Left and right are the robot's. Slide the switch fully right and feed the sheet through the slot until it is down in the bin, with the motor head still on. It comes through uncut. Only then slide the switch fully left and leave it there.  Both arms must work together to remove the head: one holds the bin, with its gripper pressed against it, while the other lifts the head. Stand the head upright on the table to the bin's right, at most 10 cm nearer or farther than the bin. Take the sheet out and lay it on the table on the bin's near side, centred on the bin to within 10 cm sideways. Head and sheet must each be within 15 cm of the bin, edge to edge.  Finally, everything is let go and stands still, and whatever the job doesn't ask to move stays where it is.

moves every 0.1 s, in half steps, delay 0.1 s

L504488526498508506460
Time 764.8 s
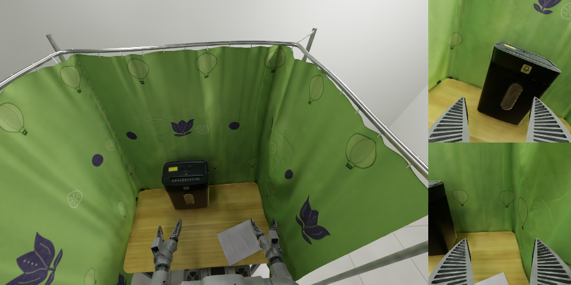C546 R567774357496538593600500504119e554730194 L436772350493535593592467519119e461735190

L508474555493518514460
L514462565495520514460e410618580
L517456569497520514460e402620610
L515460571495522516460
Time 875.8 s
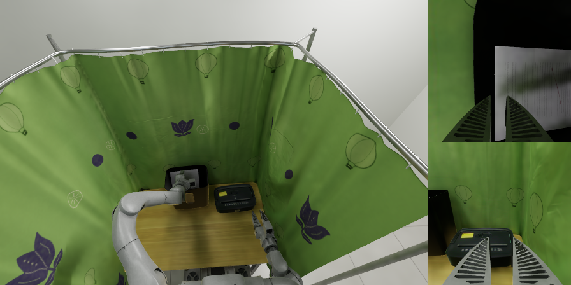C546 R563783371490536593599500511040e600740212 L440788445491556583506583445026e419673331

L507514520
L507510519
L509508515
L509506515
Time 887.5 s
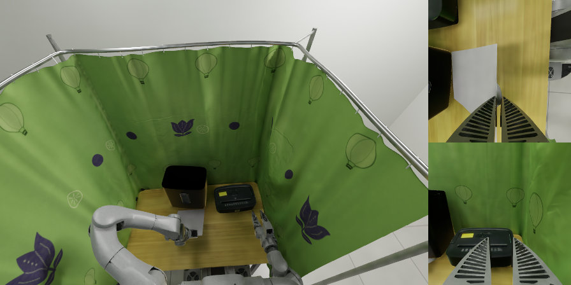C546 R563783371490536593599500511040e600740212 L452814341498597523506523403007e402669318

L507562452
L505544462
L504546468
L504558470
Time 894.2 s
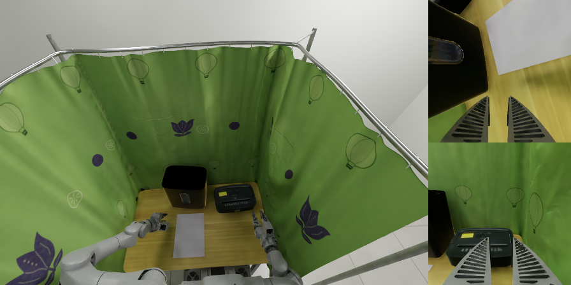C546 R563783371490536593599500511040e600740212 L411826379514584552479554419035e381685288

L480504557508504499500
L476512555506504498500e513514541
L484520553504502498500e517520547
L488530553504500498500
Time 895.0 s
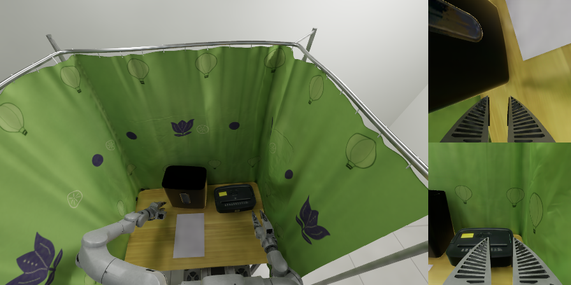C546 R563783371490536593599500511040e600740212 L405830405517578561479563425035e389691307

L500524554504502498500
L500524562506500498500
L500522556
L514520537502502498500
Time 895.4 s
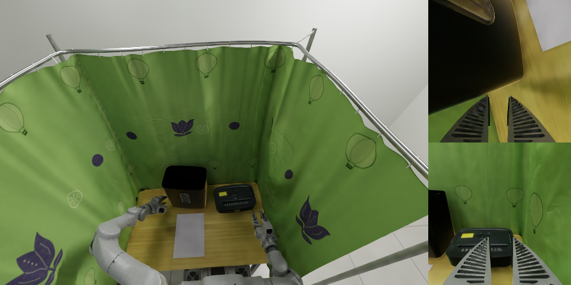C546 R563783371490536593599500511040e600740212 L403833417517575564479566428035e395697315

L528514528
L531510512
L528504502e496504496
L528500494e491500491
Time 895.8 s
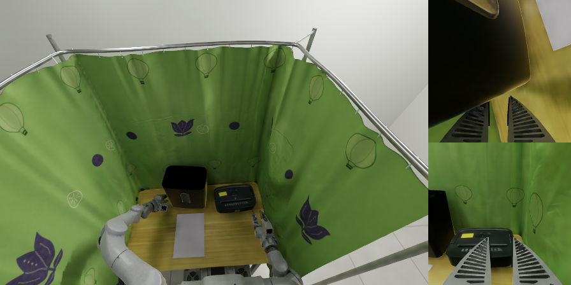C546 R563783371490536593599500511040e600740212 L408835420518574564479567428035e398700318

L523502488
L515502487
L519500489
L521500489
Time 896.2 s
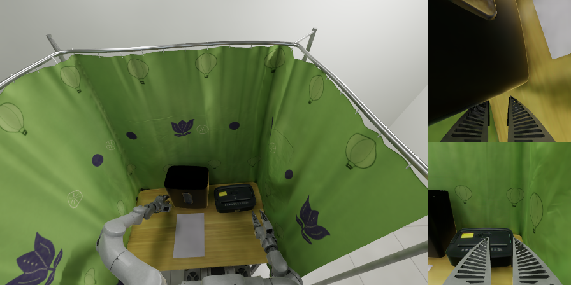C546 R563783371490536593599500511040e600740212 L410835418518575564480567428035e397699317

L521498489
L523498490
L521496489
L509494491
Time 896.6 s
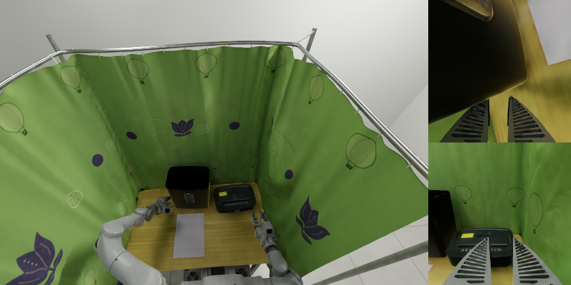C546 R563783371490536593599500511040e600740212 L413836415518575564480566428035e395698315

L495492492
L480484471
L473478448498500500500
L479478462
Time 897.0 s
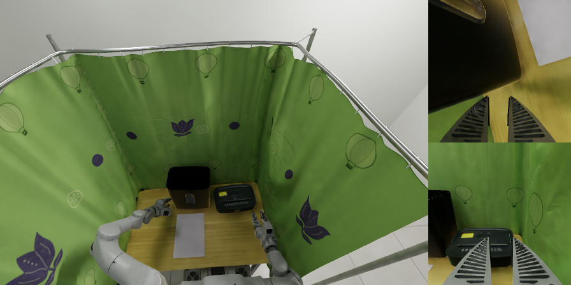C546 R563783371490536593599500511040e600740212 L411835408519576563479565427035e392696311

L480474465498498502500
L482476447496500504500
L480472444496500504500
L484474467
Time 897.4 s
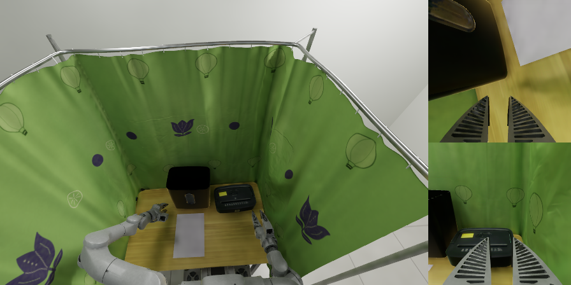C546 R563783371490536593599500511040e600740212 L408831396518578559478562425035e386691302

L488476475498498500500
L488482471
L490482475498498502500
L493486480
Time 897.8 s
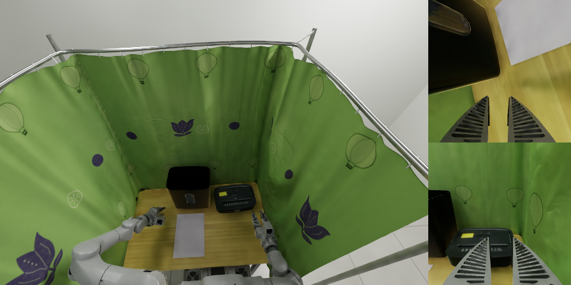C546 R563783371490536593599500511040e600740212 L406829390517580558478560423035e382689294

L493486487
L493490487
L493490491500500500500
L492492493e499492492
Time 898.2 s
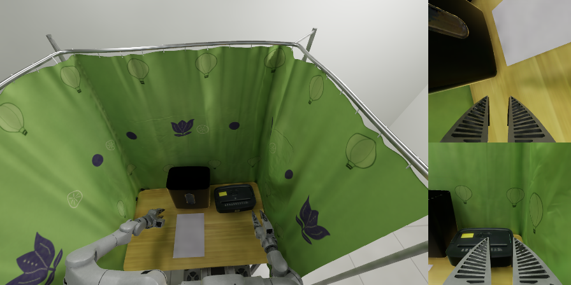C546 R563783371490536593599500511040e600740212 L405827387516580558478560423035e380688289

L497492492e498492494
L498486502500500500500
L500486502
L502494496
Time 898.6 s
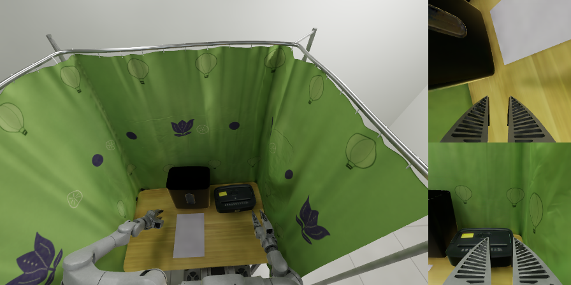C546 R563783371490536593599500511040e600740212 L404826384516581557478559422035e380687287

L502496498
hold
hold
hold
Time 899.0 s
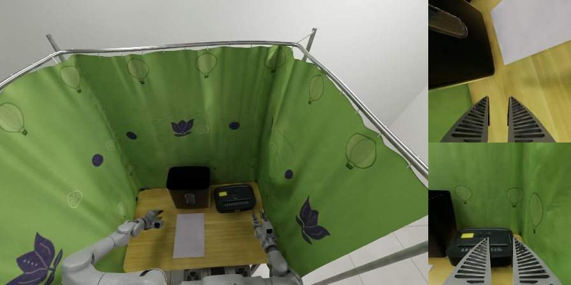C546 R563783371490536593599500511040e600740212 L404826384516581557479559422035e380687286

hold
hold
hold
hold
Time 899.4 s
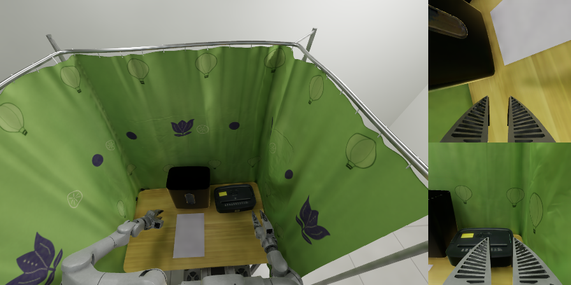C546 R563783371490536593599500511040e600740212 L404826384516581557478559422035e380687286

hold
hold
hold
hold
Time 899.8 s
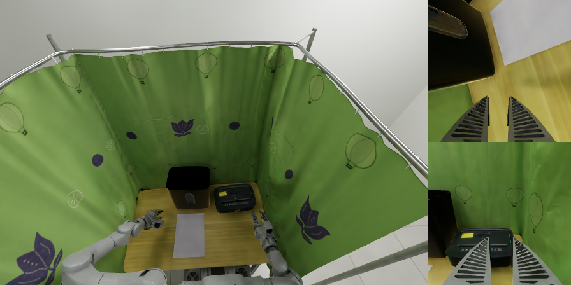C546 R563783371490536593599500511040e600740212 L404826384516581557478559422035e380687286

hold
hold
hold
hold
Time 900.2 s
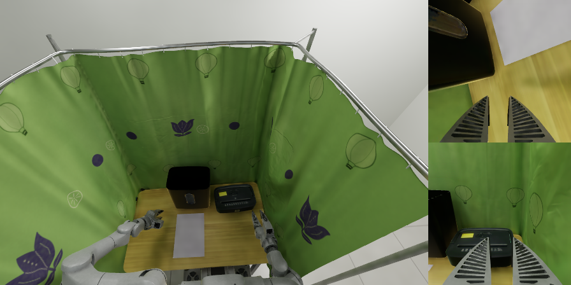C546 R563783371490536593599500511040e600740212 L404826384516581557478559422035e380687286

done
